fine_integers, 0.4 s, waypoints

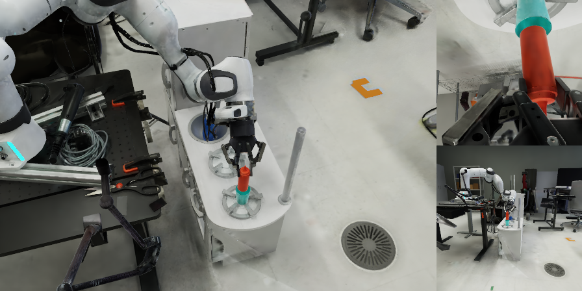R 615 -138 166, -9 -69 -71, 99 -13 0, 34. Camera 358 -840 1202, 15 62 -77, 97 -23 1
61489,-13753,16580,18974,16574,-7716,3428

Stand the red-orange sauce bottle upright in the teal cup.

61580,-14130,16223,18873,16606,-7768,24
